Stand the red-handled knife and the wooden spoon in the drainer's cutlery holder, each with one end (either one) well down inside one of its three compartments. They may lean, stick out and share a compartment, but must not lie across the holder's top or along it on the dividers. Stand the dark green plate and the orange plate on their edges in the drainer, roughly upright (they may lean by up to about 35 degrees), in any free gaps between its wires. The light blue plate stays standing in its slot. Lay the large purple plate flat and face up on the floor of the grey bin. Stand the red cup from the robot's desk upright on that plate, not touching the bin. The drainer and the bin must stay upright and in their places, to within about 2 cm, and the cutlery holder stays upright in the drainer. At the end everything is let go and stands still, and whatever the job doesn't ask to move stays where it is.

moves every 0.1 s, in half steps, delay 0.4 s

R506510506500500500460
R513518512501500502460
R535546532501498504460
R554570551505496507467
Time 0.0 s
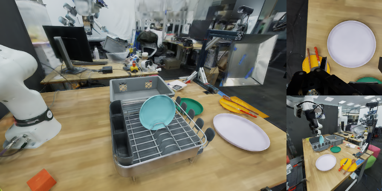C533 R632541337523597501410522463087e655447227

R580598569506492511476
R595616581507488514485
R600626585509484518495
R601628587509482520500
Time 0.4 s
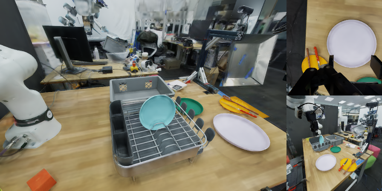C533 R633544339522598501409521464061e655446229

R597626587509482520500
R591622584510484522500
R583616583509484520500
R580612582509486518500
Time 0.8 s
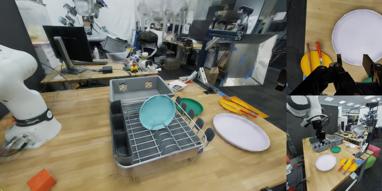C533 R645560350514599506409515460041e655445239

R573606580509486514500
R569600582508488512500
R562602578508488510500
R554602574507488508500
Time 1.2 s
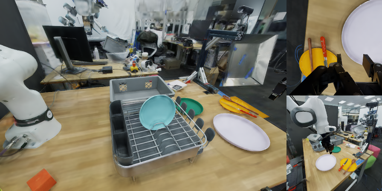C533 R658578360501599512411506454041e655446257

R538596565506490506500
R525590557506492504500
R515570548505494502500
R510550539504496501500
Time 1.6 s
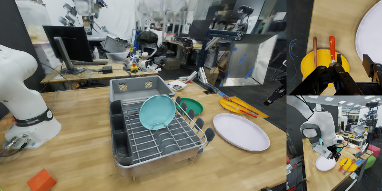C533 R667593368492599515413501451041e654451275

R507526531
R507510525
R505500521
R507496519
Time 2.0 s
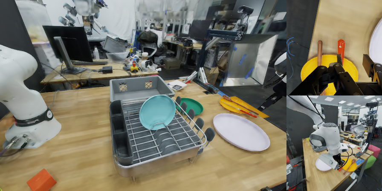C533 R671606373490598516414499448041e655458289

R506496517
R505498515
R507498513
R505500507
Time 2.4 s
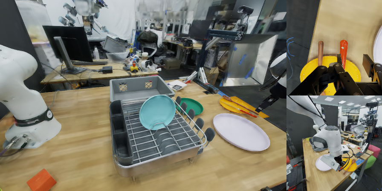C533 R671609375490598516415499448041e655460292

R501502504
hold
hold
hold
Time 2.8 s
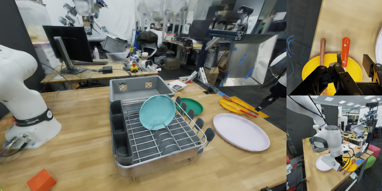C533 R671608376489598517415500447041e655461292

hold
hold
R501506502
R499516504
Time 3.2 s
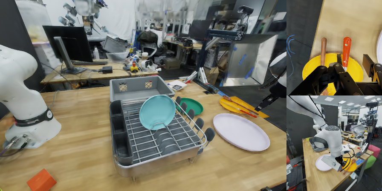C533 R671608377489598518415500447041e656461293

R498536507
R497554510500498500500
R498562511
R496564514
R497560516
R497554516
R499540515
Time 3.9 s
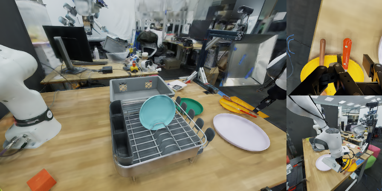C533 R671613377489598518415500447041e656463296

R500530513
R501516510
R500506506
R499500504
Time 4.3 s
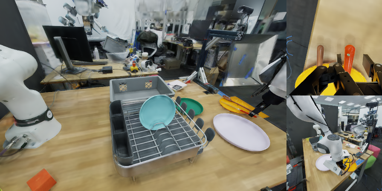C533 R670621379489598517415500447041e658469302

hold
hold
hold
hold
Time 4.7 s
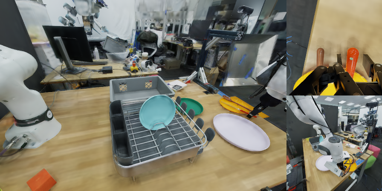C533 R670624380489598517415500447041e658471304

hold
R500500500500500500460
R500500500500500500460
R500500500500500500461
R500500500500500500470
R500500500500500500480
R500500500500500500483
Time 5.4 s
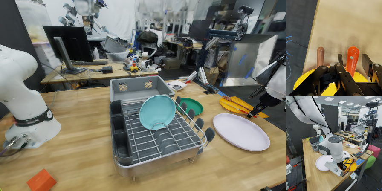C533 R670624380489598518415500447033e658471304

R500500500500500500483
R500500500500500500483
hold
hold
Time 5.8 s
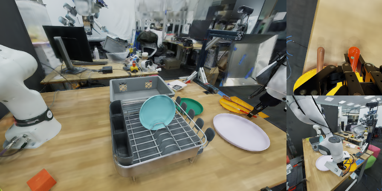C533 R670624380489598518415500447017e658471304

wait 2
R500490500
R500478500
R499452503
R495426504
R476380515499502503490
R455342522496506506490
R426320520495516510490
R407312512495526515490
R386326490494534519490
R375342470492538520490
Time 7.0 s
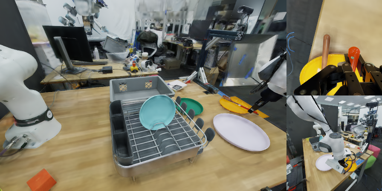C533 R669616384489597519416501446017e656467300

R362368445489542523490
R353386427487544524490
R346402413484546527490
R344410407482546528490
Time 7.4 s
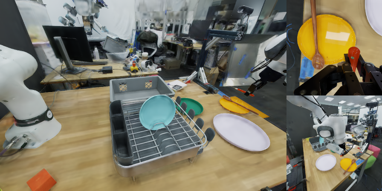C533 R655590391484596522411495455017e651457286

R342414403481546530490
R343416405479548531490
R341416406476548534490
R342416408473548537490
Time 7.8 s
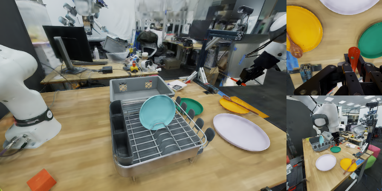C533 R632572387476594524405482475017e649450272

R343416409468548537490
R345418411467548537490
R344418413462546537490
R343418418458546538490
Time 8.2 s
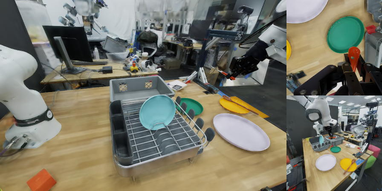C533 R606560378466591523406465498017e648447261

R343416422453544536490
R342416425451542534490
R339416428448538533490
R339416430446536532490
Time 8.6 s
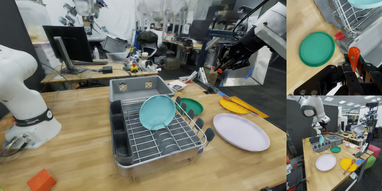C533 R581547367453586520417449523017e648446253

R338418432442534529490
R337420437440532528490
R332430439438528524490
R326438441436526523490
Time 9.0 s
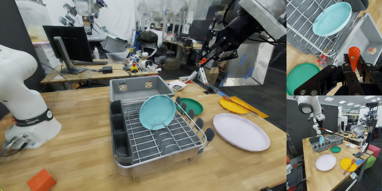C533 R556535357441579514435443549017e647445251

R320460441436522518490
R316476442435520515490
R314506443436516512490
R312528444436514510490
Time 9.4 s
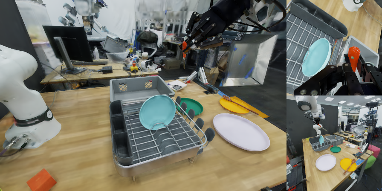C533 R531522347430571504452449572017e643446252

R316556447439512509490
R318576452443512506490
R330584458452510502490
R338586462460510501490
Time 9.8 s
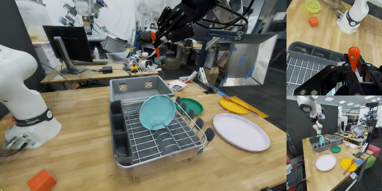C533 R505517337424564492463467587017e635449261

R361572469470508500490
R380558473479506501490
R410538481487504498490
R434524487491504499490
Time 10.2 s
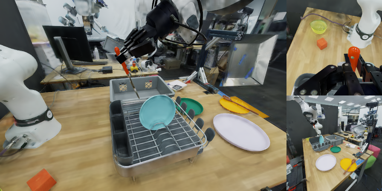C533 R481527329421558480467488594017e622457273

R459512491492504496490
R475506494494504496490
R485504493494502496490
R488504491496502495490
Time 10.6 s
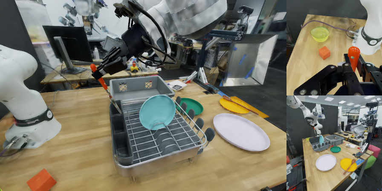C533 R466537325420555476469495595017e612466279

R490506491495502493490
R492508488495502493490
R492508490496502495490
R495506493
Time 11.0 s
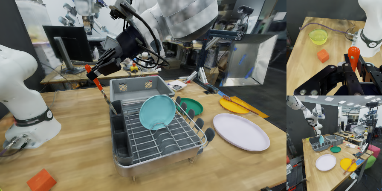C533 R463537325419554477469495595017e610468281

R498504501
R501502504
R502500506
hold
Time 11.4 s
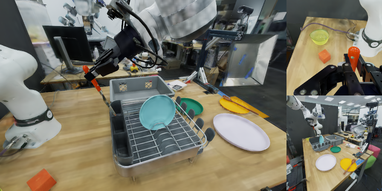C533 R462537324420555476470497595017e609468280

hold
hold
hold
R501508497
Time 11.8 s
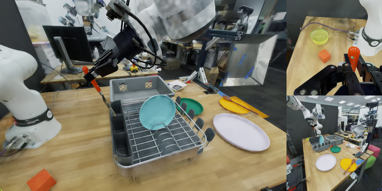C533 R462538324420555477471498596017e609469280

R504518499
R506536500
R509554501501498497490
R511572502
R514582504
R516588503
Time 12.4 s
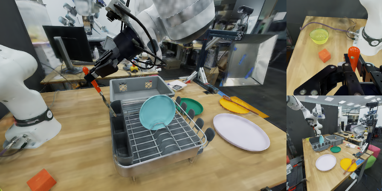C533 R462539324420556476471498596017e608469281

R518588502
R519580500
R519572500
R516556497500500506490
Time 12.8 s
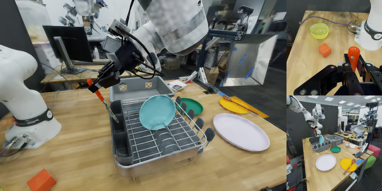C533 R462549325422557476470499595017e606472283

R514544497500500506490
R511530496502500506490
R511520494502498506490
R509508495502498506490
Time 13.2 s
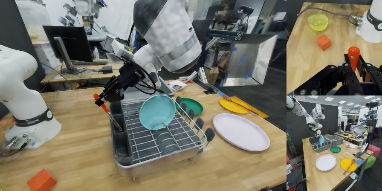C533 R464562325422558476470499595017e604476285

R508500493502498506490
R507496495
R507494495
R507494495
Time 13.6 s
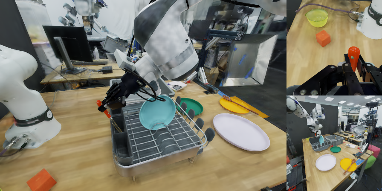C533 R465568326422558476470499595017e603478287

R507494495
R509496495
R509500495
R507500495
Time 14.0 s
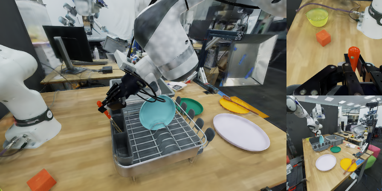C533 R465568326422558476470499595017e603479288

R505498496
R503496497
R503494497
R504494499
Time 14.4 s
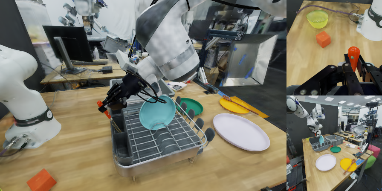C533 R465568325421556476470498595017e604479288

R504496499
hold
hold
hold
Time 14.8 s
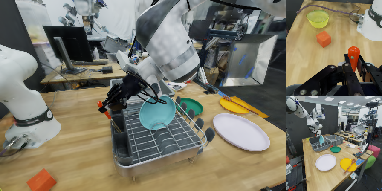C533 R466568325421556476469498595017e604478288

hold
hold
R499500503500502500529
R499500503500502500529
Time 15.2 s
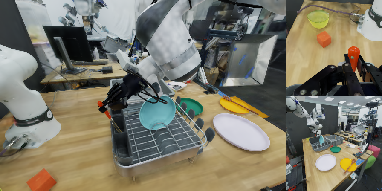C533 R466568325421556476469498595017e605478288

R498500501500500500528
R500500500500500500520
R500502500500500500511
R500502500
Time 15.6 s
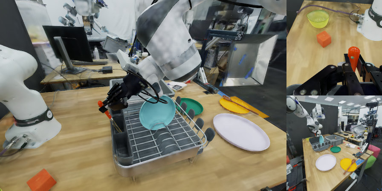C533 R466568325421556476470498595021e605478288

R500502500
R500502500
R500502500
hold
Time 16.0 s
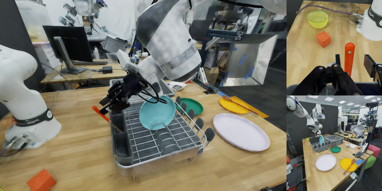C533 R466568325421556476470498595045e605478288

R500500500
R498500501
hold
R507494502
R515488505
R531478510
R547466513
R572456517502498499500
R593450518504496499500
R631454521514492497500
R662460525524490496500
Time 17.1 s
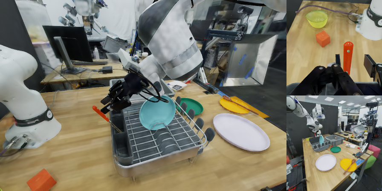C533 R468567326420556477471497596045e606476288

R686476527533486492500
R695490524541484490500
R698506521545482488500
R697516517546480486500
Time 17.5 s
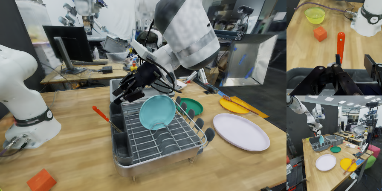C533 R480561332421558480471492595046e614469285

R693524516549476483500
R690528520551474482500
R686530521552472479500
R683534526551472477500
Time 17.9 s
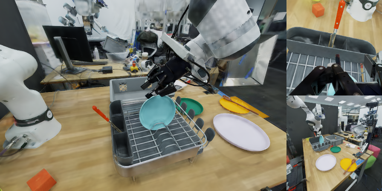C533 R507560340424565489465474590045e626458278

R681534527550470474500
R680534529551466469500
R678534530548462468500
R677532533547460466500
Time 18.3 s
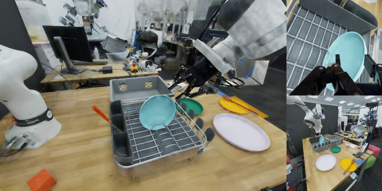C533 R536566346431573499452456576045e634452270

R676532535543460466500
R676534535540458463500
R674534536537456461500
R673534538535454462500
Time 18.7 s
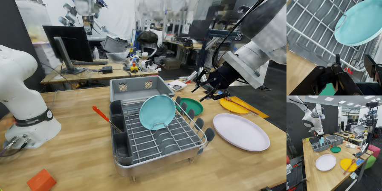C533 R564572352442581509436447555045e640449265

R672534541531454461500
R672534543527454463500
R673536545523452462500
R672538547519452464500
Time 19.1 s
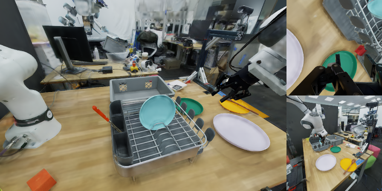C533 R591578358455588516418452531045e644448263

R671544550515454465500
R670548554513454466500
R669550559509454467500
R671550564508454468500
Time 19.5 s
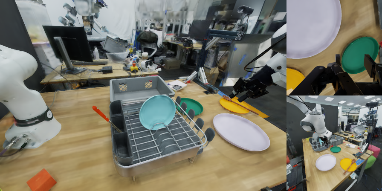C533 R619583364467592520406465506045e648448265

R672554571506456470500
R673560574503458473500
R656570574502462476500
R641580573501466478500
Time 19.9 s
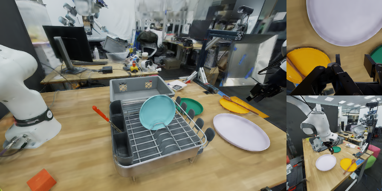C533 R646588368478595521403481485045e652449270

R600588566498472484500
R569592563500478487500
R538578554499484490500
R521564546500488494500
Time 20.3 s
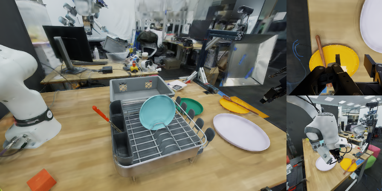C533 R671594374486597520405494468045e657453280

R508542540501490496500
R504524535501492497500
R503514531502492499500
R502508529504492499500
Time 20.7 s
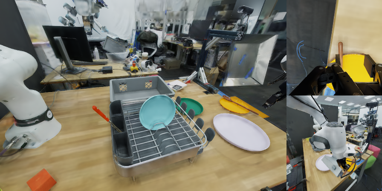C533 R682605378490598518408498461045e660460290

R500508525502494499500
R500510523502494499500
R501510521
R501510515
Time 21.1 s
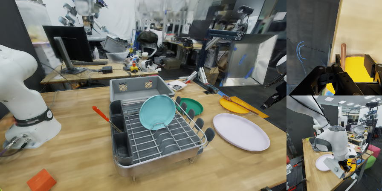C533 R683608380491598518409499460045e661462294

R503506508
R501504504
R500500500
hold
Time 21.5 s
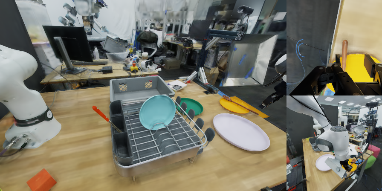C533 R683608382490598519409499458045e662463295

R499496498
R499496496
R499496496
R499496496
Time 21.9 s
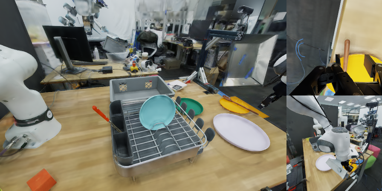C533 R683609383491598519410500457045e662464296

R499496496
R499496496
R499496496
R499496496
R499496496
R499496496
R499496496
R499498496
R499498496
R499500496
R499500496
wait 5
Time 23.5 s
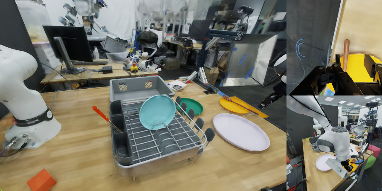C533 R683609383491598519410500457045e662464296

R499508503
R499516504
R499536509
R497556516
R498570520
R500578523
R502576529
R503572531
R503558531
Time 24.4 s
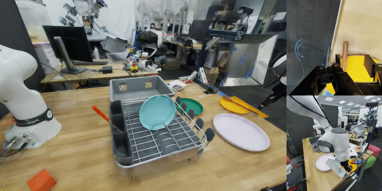C533 R682611382491598518410500457045e662465297

R504548530
R506534528
R504524524
R505520521
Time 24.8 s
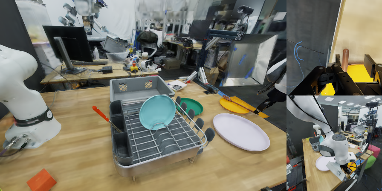C533 R681620383492598517410500457045e664470302

R505518520
R505518520
R504518518
R503516516
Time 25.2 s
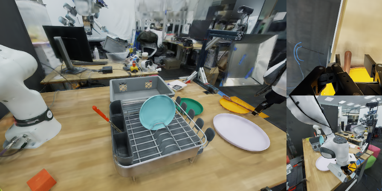C533 R681623384492598517410500457045e664472304

R502514512
R501508508
hold
hold
